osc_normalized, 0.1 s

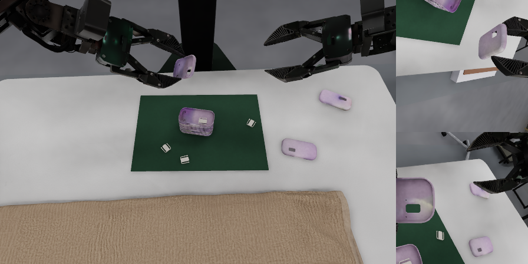R 353 -50 175, -8 84 -54, 85 -22 -48, 47. L 322 145 164, -24 -84 -49, -92 4 39, 60. Camera 715 -23 559, -47 1 -88, 4 100 -1

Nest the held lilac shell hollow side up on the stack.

[0.012, -0.022, -0.043, -0.087, -0.012, 0.018, 0.23, 0.000, 0.072, -0.028, 0.062, -0.039, -0.046, -0.27]
